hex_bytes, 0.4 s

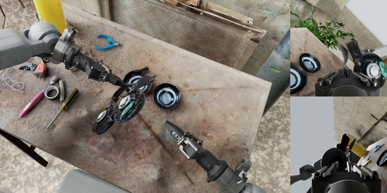R 66 795 301, -73 -16 67, 31 79 53, 23. L -63 804 432, 87 22 -43, -17 -70 -70, 5. Camera 960, 0 90 44, 100 0 0

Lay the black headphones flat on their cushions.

80E7EA7168018017FFBAB78F7C880E8D46D3868FFF
